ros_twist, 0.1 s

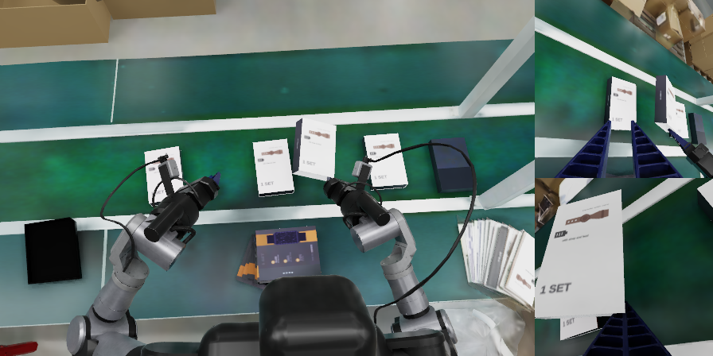R 488 -158 100, 75 25 -61, -15 -84 -52, 1. L 458 163 251, 73 -36 -58, 9 -79 61, 25. Camera 80 30 1281, 33 0 -94, -5 -100 -1

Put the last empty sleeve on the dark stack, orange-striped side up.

right_twist: {linear: {x: 0.027, y: 0.138, z: 0.090}, angular: {x: 1.14, y: 0.07, z: -0.27}}
right_gripper: {position: 0.001}
left_twist: {linear: {x: 0.035, y: -0.141, z: 0.043}, angular: {x: -0.95, y: 0.25, z: 0.07}}
left_gripper: {position: 0.025}
